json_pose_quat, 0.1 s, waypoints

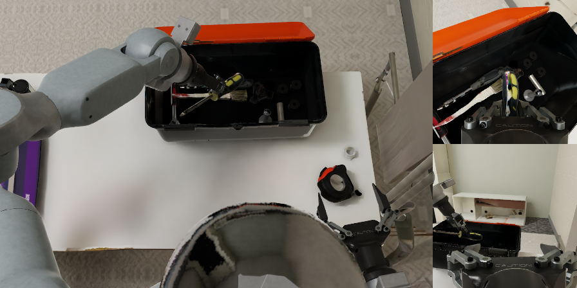R 296 -215 308, 95 14 -28, 15 -99 3, 101. L 587 7 137, 17 -47 -87, -55 -78 31, 28. Camera 24 27 1269, 35 0 -94, -1 -100 0
{"right": {"position": [0.296, -0.215, 0.308], "rotation": [0.033, -0.798, -0.072, -0.597], "gripper": 0.101}, "left": {"position": [0.587, 0.007, 0.137], "rotation": [0.210, 0.930, -0.261, 0.152], "gripper": 0.028}}

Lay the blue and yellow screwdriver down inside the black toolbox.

{"left": {"position": [0.589, 0.009, 0.133], "rotation": [0.217, 0.915, -0.300, 0.158], "gripper": 0.000}}
